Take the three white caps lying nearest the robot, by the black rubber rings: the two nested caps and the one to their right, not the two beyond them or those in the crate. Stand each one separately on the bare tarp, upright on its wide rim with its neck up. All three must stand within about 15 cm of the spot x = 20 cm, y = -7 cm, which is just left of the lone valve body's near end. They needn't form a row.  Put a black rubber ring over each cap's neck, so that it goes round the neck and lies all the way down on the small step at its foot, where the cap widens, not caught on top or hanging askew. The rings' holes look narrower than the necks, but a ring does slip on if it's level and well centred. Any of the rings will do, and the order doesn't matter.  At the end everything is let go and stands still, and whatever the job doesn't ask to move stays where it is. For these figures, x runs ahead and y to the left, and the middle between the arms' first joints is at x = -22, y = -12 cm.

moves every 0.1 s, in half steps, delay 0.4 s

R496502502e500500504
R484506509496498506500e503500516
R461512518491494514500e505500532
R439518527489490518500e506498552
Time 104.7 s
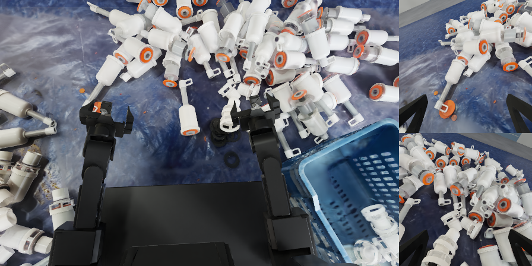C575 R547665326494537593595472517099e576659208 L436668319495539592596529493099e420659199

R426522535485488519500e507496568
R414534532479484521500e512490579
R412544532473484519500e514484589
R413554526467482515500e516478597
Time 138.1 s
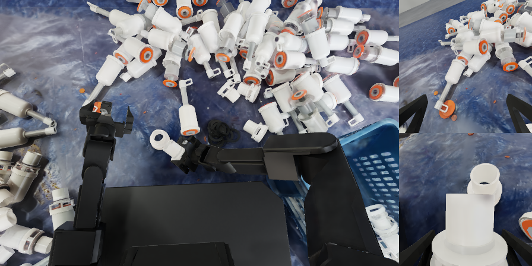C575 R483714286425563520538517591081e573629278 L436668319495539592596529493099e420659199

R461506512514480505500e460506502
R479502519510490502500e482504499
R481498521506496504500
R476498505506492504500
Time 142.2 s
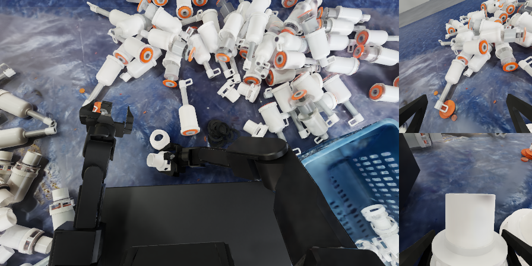C575 R469726282411546498497499600081e551637275 L436668319495539592596529493099e420659199

R536526494498502492500
R534524494498502494500
R530522493498500494500
R516512495
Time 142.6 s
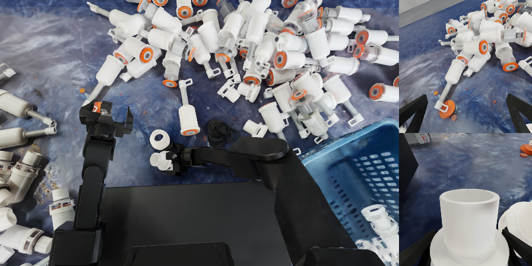C575 R471728282412548498498499600081e552638275 L436668319495539592596529493099e420659199

hold
R492494502
R494494502
R494494502
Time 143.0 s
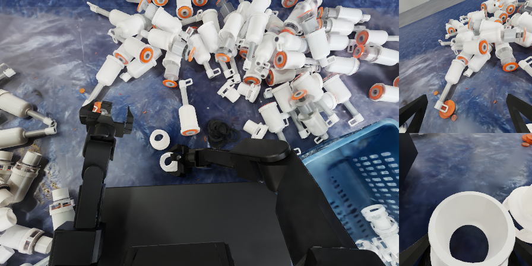C575 R476732281414552499499500600081e553638274 L436668319495539592596529493099e420659199

R494494502
R494496502
R494496502
R494496502
R496498502
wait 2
R500500500500500500514
R500500500500500500514
R500500500500500500509
hold
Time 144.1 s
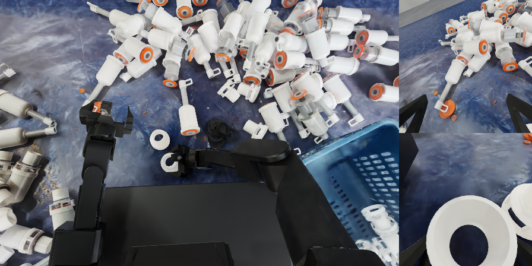C575 R476732281414552498498500600081e553638274 L436668319495539592596529493099e420659199

hold
hold
hold
R504486500500500498500
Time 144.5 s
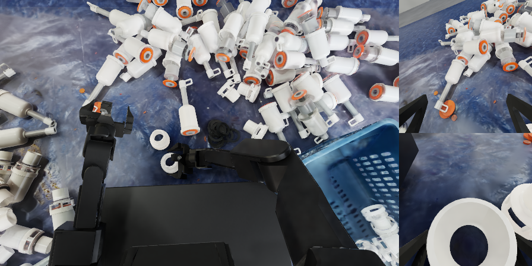C575 R476732281414552498498500600094e555638275 L436668319495539592596529493099e420659199

R510472500500500496500
R522438503501502488500
R539420514501504476500
R547418516497506482500
R545432518495508486500
R545456512493508486500
R557470517493510486500
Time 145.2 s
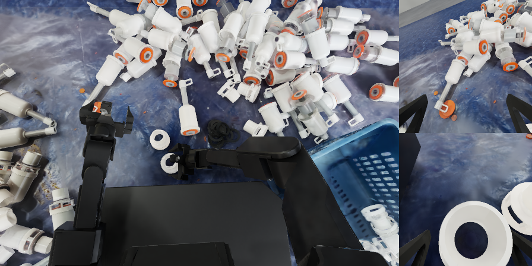C575 R482726281423563500499500600094e562633277 L436668319495539592596529493099e420659199

R565478531495514484500
R572480535497516482500
R553484526499512488500
R549484526496512490500
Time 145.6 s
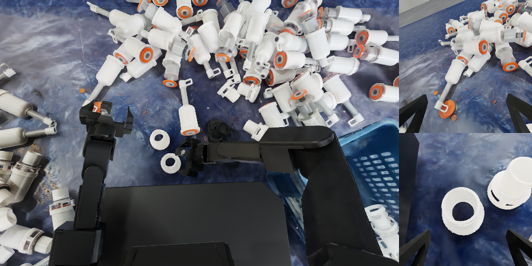C575 R491717284431572500505504600094e575624281 L436668319495539592596529493099e420659199

R557486529493514486500
R574484537495516484500
R558484535499512488500
R555486529499512488500
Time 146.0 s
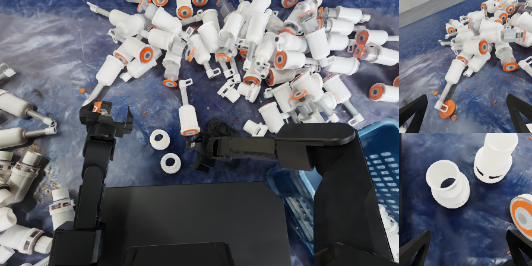C575 R504716288441581503515507599094e584618281 L436668319495539592596529493099e420659199

R555488527495514486500
R572488535495516482500
R558488535499512486500
R557488533499512488500
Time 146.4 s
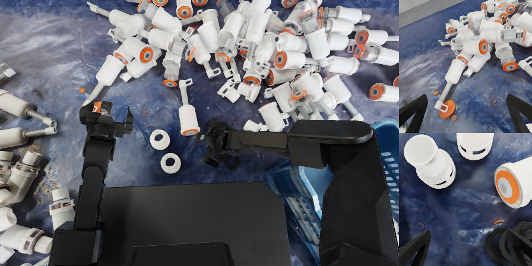C575 R514715293449586505522508597094e589614281 L436668319495539592596529493099e420659199

R565492529495514484500
R580492538495516480500
R564492535499514486500
R564496535499514486500
